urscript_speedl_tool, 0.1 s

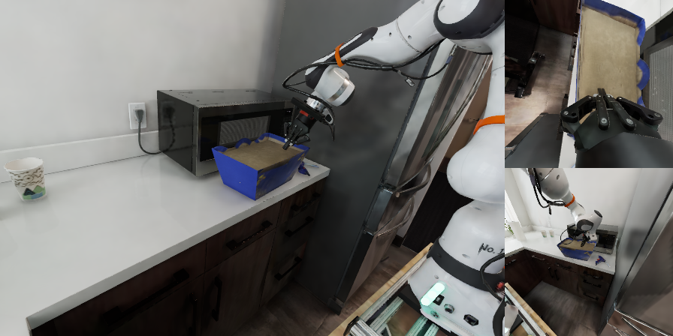R 181 329 936, -46 87 -17, -75 -28 60, 3. Camera 496, 5 43 90, 99 -13 0

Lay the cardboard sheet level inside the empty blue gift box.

speedl(in_tool([0.193, -0.051, -0.080, 0.01, 0.02, 0.04]), a=5)
rq_move(126)
